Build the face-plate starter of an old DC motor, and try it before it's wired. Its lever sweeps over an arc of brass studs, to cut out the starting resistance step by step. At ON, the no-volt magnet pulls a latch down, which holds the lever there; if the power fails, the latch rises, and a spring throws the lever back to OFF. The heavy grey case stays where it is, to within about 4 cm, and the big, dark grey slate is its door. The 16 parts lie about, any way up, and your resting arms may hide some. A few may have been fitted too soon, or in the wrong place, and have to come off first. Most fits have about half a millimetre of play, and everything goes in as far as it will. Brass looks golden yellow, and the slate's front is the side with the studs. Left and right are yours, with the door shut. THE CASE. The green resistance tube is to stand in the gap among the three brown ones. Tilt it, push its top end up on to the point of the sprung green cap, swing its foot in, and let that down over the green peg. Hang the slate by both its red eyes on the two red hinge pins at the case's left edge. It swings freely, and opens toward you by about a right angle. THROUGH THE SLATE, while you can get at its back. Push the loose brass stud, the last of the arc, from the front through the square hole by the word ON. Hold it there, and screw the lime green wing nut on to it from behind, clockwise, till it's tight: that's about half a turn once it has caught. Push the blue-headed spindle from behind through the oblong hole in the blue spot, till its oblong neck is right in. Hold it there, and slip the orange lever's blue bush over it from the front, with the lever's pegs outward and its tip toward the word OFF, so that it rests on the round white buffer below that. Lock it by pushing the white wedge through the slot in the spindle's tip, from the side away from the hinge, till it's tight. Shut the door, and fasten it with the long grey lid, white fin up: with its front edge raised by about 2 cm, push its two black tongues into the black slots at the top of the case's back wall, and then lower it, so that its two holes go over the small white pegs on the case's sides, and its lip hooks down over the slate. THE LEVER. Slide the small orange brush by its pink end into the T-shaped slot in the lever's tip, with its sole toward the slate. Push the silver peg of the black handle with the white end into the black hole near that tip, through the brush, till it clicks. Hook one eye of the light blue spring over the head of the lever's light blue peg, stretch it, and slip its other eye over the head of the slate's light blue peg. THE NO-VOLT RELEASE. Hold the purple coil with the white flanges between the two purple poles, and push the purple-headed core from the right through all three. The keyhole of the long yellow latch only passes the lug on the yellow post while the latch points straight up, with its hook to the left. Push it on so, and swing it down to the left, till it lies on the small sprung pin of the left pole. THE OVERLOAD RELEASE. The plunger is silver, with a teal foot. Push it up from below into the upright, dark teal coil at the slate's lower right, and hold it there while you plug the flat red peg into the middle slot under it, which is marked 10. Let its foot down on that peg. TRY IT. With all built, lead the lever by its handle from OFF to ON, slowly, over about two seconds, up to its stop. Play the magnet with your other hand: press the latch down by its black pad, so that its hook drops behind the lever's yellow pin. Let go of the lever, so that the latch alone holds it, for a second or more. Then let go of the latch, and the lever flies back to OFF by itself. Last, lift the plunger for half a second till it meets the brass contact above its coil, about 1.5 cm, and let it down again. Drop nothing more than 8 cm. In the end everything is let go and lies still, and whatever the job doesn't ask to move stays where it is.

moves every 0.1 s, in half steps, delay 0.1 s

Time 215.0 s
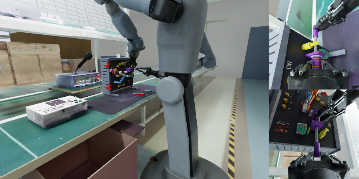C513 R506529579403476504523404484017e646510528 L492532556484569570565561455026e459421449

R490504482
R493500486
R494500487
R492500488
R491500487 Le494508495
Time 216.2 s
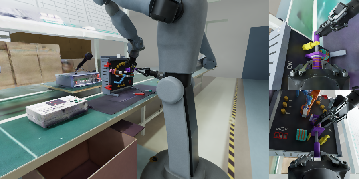C513 R503529574403476504523404484017e646512526 L492532556484569571565561455026e459422448

R485500479 L500500500500500500508
R485500479
R486500480
R489500484
R491500487
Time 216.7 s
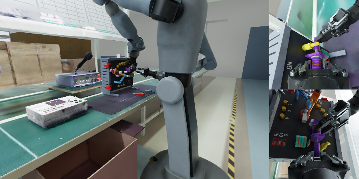C513 R500529569403476504523404485018e645513525 L492532556484569571565561455035e459423448

R494500492
R495500493
R494500492
R492500488
R492500488
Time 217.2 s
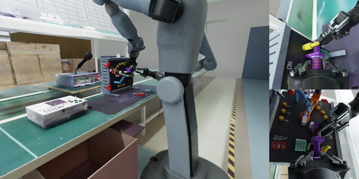C513 R498529567403476504523404484018e645514524 L492532556484569571565561455035e459423448

R494500492
R497500495
R497500495
R499500496
R498500494
R499500496
R499500496
R499500496
R499500496
R499500496
R499500496
R499500496
R499500496
R499500496
R498500497500500500514 L504484485
R498500497500500500512 L507470468
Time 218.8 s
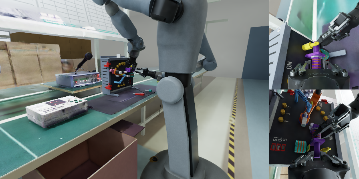C513 R497529566403476505523404484018e645514523 L492532556484569571565561455035e459422448

R528508495500500500510 L513458462
R561516507 L517458461
R569526523496504488500 L512474479
R564528541492508478500 L508490494
R557518551491510472500 L504498499e512480506
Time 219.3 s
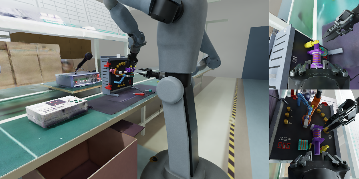C513 R507532566402481506519403487028e652508522 L493525548483569571566561456035e458417441

R552518551488510469500 L504496499e515478507
R535508537494506480500 L503496501
R535510537494506480500
R545518551488510472500
R537510543492506478500
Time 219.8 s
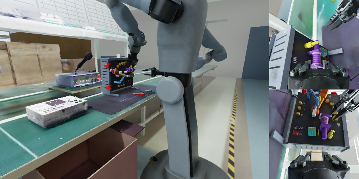C513 R518537577401505514495400496028e662495524 L493524548484569571565561455035e459415442

R535508537492506478506
R547518550490510471506
R536508541495506479500
R534510539494506480500
R544518550488510472500 Le507490503
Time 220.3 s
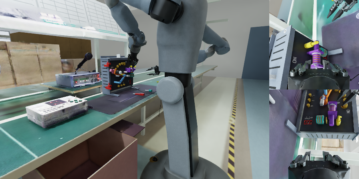C513 R528541587405526518474404505033e667483528 L494524548484569571565561455035e459414442

R534508542492508478500 Le507490503
R534508539494506480500
R547518550491508472500
R537510547494508477500
R536510545492508478505
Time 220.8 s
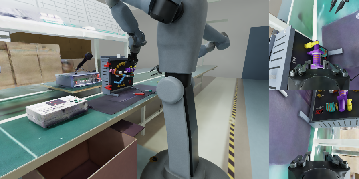C513 R537545597415548520454412516033e668474532 L494524548484569571565561455035e460413442

R548518552488510472505
R536508548494508480500
R537510547495508479500
R549518554490510471500
R536506548494508480500
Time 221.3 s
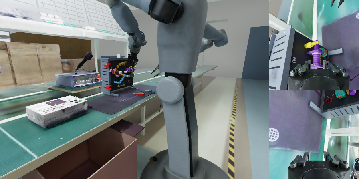C513 R547549606429567519438426527038e667468538 L494524548484569571565561455035e460413443

R537508547494508480500
R551518552488510472500
R535506551494508477500
R537508550494510477505
R548516552489512474505
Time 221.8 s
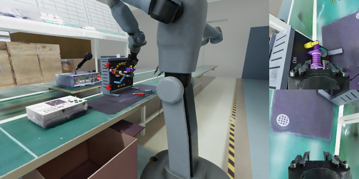C513 R557553616445582517426443536038e662462547 L494524548484569571565561455035e460413443

R536506548494508480500
R538508549492508478500
R549516554488510472500
R537508550495508479500
R541510549494510477500
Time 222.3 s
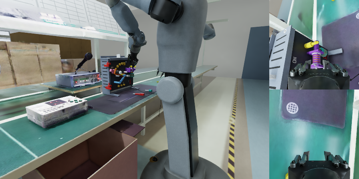C513 R566556627465593512418464545042e652454559 L494524548484569571565561455035e460413443

R551516550488512472500
R538506549494508477500
R543510545494508477505
R546516541491510477505
R538508549494508477500
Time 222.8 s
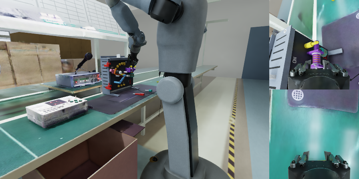C513 R576560636485599505416485553045e638444569 L494524548484569571565561455035e460413443

R530506530495506486500
R523504526498506489500
R524506525496506488500
R520504525496504488500
R519502521499504491500
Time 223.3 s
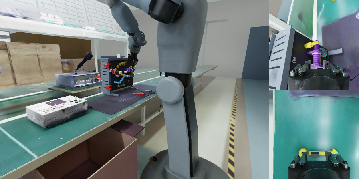C513 R582561642498600500417498556046e625441575 L494524548484569571565561455035e460413443

R517502517500504493500e480508506
R510502515498504494500
R506500515498504494500
R507498517
R507500514499502496500
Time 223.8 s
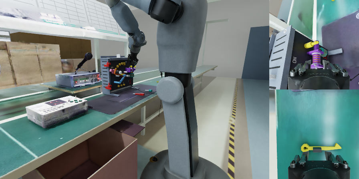C513 R585562645504600498419505558046e618441577 L494524548484569571565561455035e460413443

R506500513
R501498509
R500498507
R498498504
R498496504
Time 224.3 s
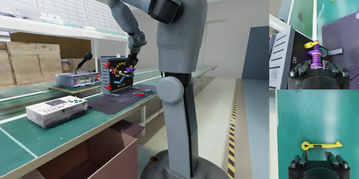C513 R586563646506600497419507558046e616442578 L494524548484569571565561455035e460413443

R498496504
R498496504
R498498504
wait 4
R495524493
R491550487
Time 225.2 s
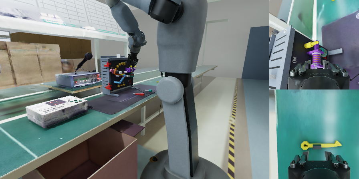C513 R586563646506600498419506559046e615442578 L494524548484569571565561455035e460413443

R495552486
R500542493
R502522499498500501460
R502506499498500501460
R499502503500500500465
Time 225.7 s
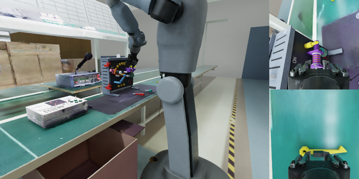C513 R585572644506600497419506559031e612445579 L494524548484569571565561455035e460413443

R500500500500500500474
R500498500500500500474
R502500499500500500474
R502478499
R502454499
R498444501
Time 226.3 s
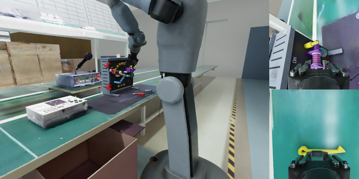C513 R585569644506600497419507559027e613444579 L494524548484569571565561455035e460413443

R497446499
R499470498
R500492500
hold
hold
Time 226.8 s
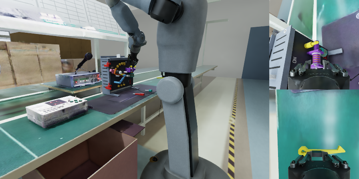C513 R584561645506600497419506559027e619441577 L494524548484569571565561455035e460413442

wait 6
R482488478507500510490 L492488478498504497500
R465478456512500518490 L484478455498506494500
R448476439511498524490 L476472448498504494500
R437472437513496525490 L484478445495506493500
R438470438514496524490 L484472448497506495500
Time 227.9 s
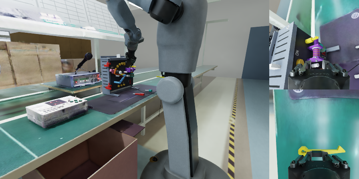C513 R581557638495600506420492559028e635443570 L491520540489571570566558452035e458408430

R440470437514496524490 L481474448497506495500
R439468440513496525490 L484474448497506492500
R442466440513498525490 L480474446497504492500
R446466443514498524490 L480472450497506495500
R446468443516496523490 L482472449497506495500
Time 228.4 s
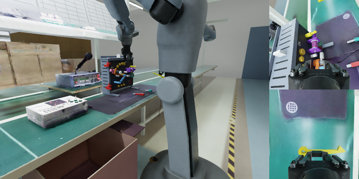C513 R569550624475595519423469556028e656459554 L486514527497573568567552447035e459403409

R448468441516498523490 L479472449498504494500
R449468440513498523490 L479474449498504494500e508510412
R452468441515498521490 L490486471e503512447
R451466444515498521490 L497496492
R452470441513496523490
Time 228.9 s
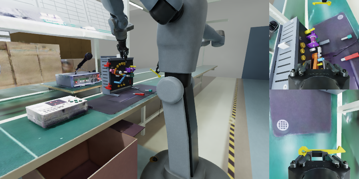C513 R557543611457585532431447550028e665470539 L482508517503574567567548444035e461402392

R454468444515498521490
R455470441515500521490
R454472440515498521490
R455472439514498520490
R455472439512498521490
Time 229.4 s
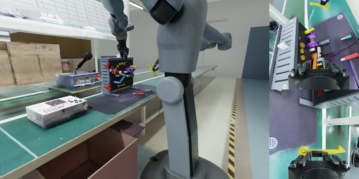C513 R546536598442570543443428541028e671477525 L482508516503574567567548443035e461402392

R455472439513496523490
R457474442514498520490
R456472440514500520490
R456470440513498523490
R456472440512498521490
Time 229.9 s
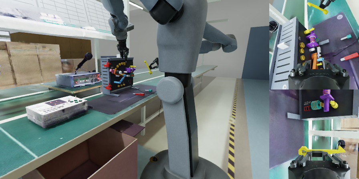C513 R535528584430551551458414529028e673481515 L482508516503574567567548443035e461402392

R457474442512500521490
R455470441513498523490e493528473
R459472443512498521490e491534470
R459470443513500523490
R457470445513500523490
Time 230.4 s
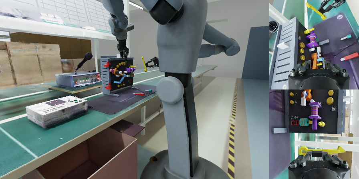C513 R525521571422530556476404517028e671487508 L482508516503574567567548443035e461402392

R461476447511498519490
R465478456510498518490e479546456
R473482465507500514490e478546447
R479486473506502513490
R482488478507500510490
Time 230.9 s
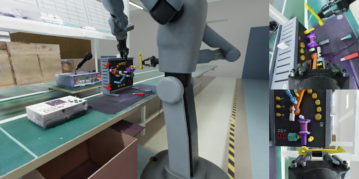C513 R516515559419511557491401506028e667497499 L482508516503574567567548443035e461402392

R490496490
R491496497502500503490e486522469
R486492497e481528465
R487494502501502504490
R486492497
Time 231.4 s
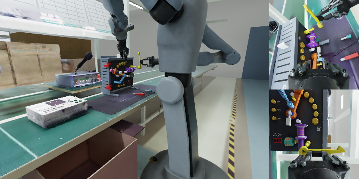C513 R513513556418506557495400504028e663503494 L482508516503574567567548443035e461402392

R489496498502500503490
R489494498
R489496498502500503490e486516480
R492494498e486514476
hold
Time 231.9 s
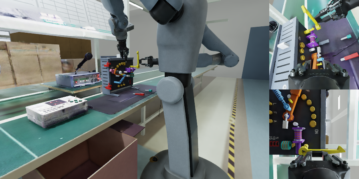C513 R510512555418503557498400502028e660506492 L482508516503574567567548443035e461402392

R499496503
R499496503
R499496503
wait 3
R501500502502500503490
R503502501
R499510503
R495502503
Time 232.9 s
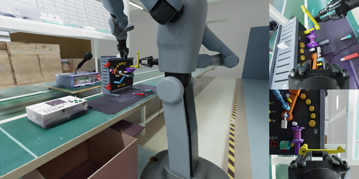C513 R510512556418501557499400501028e660507490 L482508516503574567567548443035e461402392

R493500505
R495500503
R494502502e490510492
R492502503e490512492
R495500506
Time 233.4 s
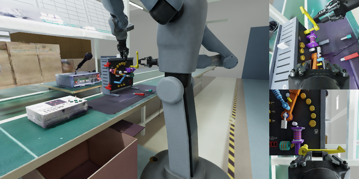C513 R508512557418501557499400501028e658509490 L482508516503574567567548443035e461402392

R495500506
R493500505
R492500503
R494500502
R496500501
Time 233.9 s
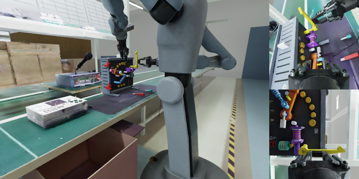C513 R507512558418501557499400501028e656510491 L482508516503574567567548443035e461402392

hold
R498500501
R497500499
hold
R497498499
hold
R494498502
R491498504
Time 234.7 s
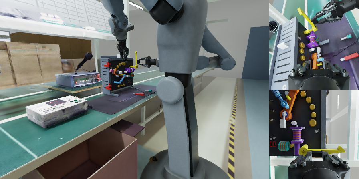C513 R506513559418501557499400501028e656511491 L482508516503574567567548443035e461402392

R494498502
hold
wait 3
R493496505
R488496508
R488496508
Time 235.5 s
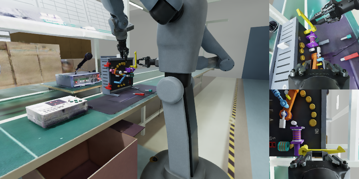C513 R505513560418501557499400501028e654513492 L482508516503574567567548443035e461402392

R490496507
R490496507
R490496507
R490496507
R493496505
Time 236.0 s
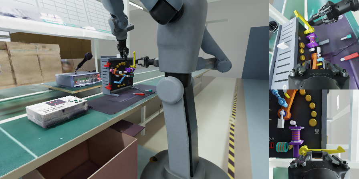C513 R502513561418501557499400501028e652515494 L482508516503574567567548443035e461402392

R497496502
R498496501
R498496501
R500496500
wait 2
R497498495514500493490
R493498490527500483490
R492500488530500480490
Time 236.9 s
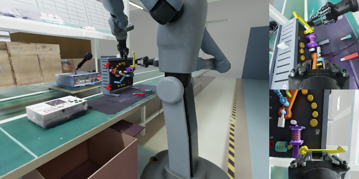C513 R501512561418501557495400494028e651516495 L482508516503574567567548443035e461402392

R492500488528500481490
R493502490528500481490
R493502490531500481490e495504503
R492504491531500481490e493506497
R492504491528500481490
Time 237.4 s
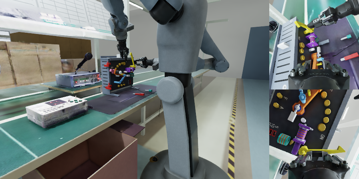C513 R499513558418500557477409467028e651515500 L482508516503574567567548443035e461402392

R493504490528500481490
R493506490530500480490
R493506490531498481490
R494508492531498481490
R494508492530500480490e497502507
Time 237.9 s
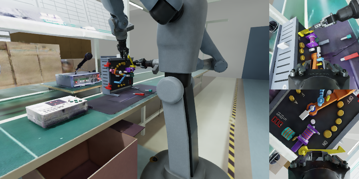C513 R498516556418500557461427444028e650516503 L482508516503574567567548443035e461402392

R494508492530500480490
R495508493529500482490
R495510493529500482490
R495510493530500480490
R497510495528498481490
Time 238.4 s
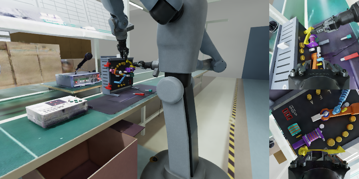C513 R497518554418500557449453427028e649516505 L482508516503574567567548443035e461402392

R498504497516498491490
R498504497516500491490
R498508497521500485490
R498508497523500484490e498492543
R498508497524500486490e497488553
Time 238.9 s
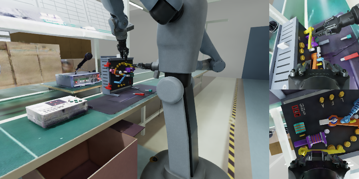C513 R496521553418500557445475420028e649516508 L482508516503574567567548443035e461402392

R498504497514498493490
hold
hold
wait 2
R499498498500500500514 L512510492500494486500
R499498498500500500510 L524522486500488471500
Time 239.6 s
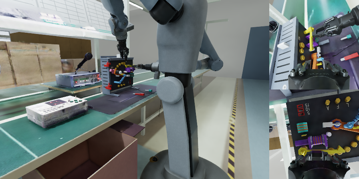C513 R496522553418500557444484419028e649514514 L483508516504574567568547444035e461403391

R524498481500500500508e519476521 L529530482501484466500
R552506469e540456523 L528532481501484466500
R550516470493494490500 L530530480499484467500
R537520479488490482500 L528530481499484467500
R524512493487488477500 L529530482501484466500e484558470
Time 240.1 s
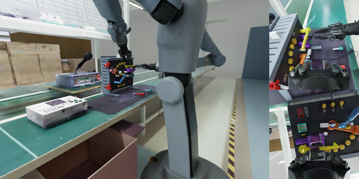C513 R503522547416504554447483417036e655505520 L490515512516571569586524455035e457413386

R518514498483484473500e521424576 L528532481499484464500e485562467
R514510503483482473500e513416586 L531528481499484464500
R512508504483482473500 L529526482501484466500
R510512508482482474500 L530530480501484466500
R507510510482482474500 L530532480499484467500
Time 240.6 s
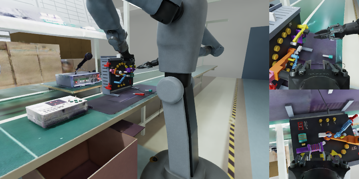C513 R507526546413532536456480412036e659486538 L497522508527563572595495468035e454426379

R506514515483482473500 L528530481498484465500
R502512518485482474500 L528530481499484464500e499550477
R501516523483484473500 L522532482501484466500e499552477
R502518528483484473500 L520530486499484467500
R500512532486484473500 L516528491499484467496
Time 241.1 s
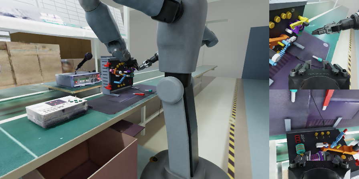C513 R507530546419558511467471410036e655468553 L505529503535553577592465482035e453438374

R498514533485484471500 L513530491499484467500
R498512533486482473500 L510534490499482467500
R501512540490484471500 L509534492499482467500e500546493
R492508527486486473500e454574522 L509534492498484465500e501548494
R485504520487488475500e428460554 L504530495501484466500
